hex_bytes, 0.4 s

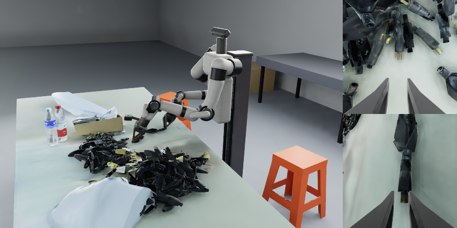R -36 805 1976, -32 53 -79, -42 66 62, 18. L -207 756 1682, -50 87 -5, -6 2 100, 22. Camera 830, 0 34 94, 100 0 0

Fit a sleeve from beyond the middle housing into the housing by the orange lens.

8008018068017ED7F7CD681D8088188007F87BDC19
